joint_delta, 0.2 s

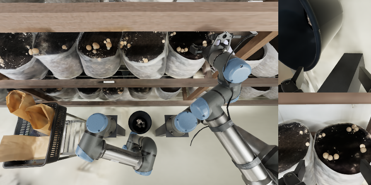R joints -56 -34 -133 -50 63 18, 370 -316 1382, 85 2 -53, 2 -100 0, 88. L joints 160 -213 -83 4 119 -13, -69 79 287, 57 14 -81, -80 29 -52, 87. Camera -103 13 1931, 35 0 -94, -1 -100 0

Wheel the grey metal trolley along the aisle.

L361517498388581419501
